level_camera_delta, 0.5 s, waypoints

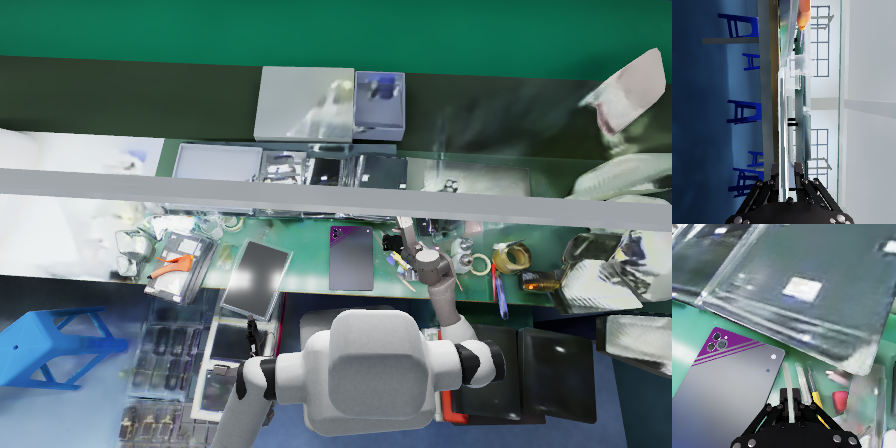R 160 1175 355, -37 74 57, 91 18 37, 5. L -315 1251 85, -21 -1 98, -1 -100 -1, 16. Camera 1258, -1 95 33, 100 2 0

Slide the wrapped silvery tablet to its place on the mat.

R476518513490537508499 L498493506499525501485
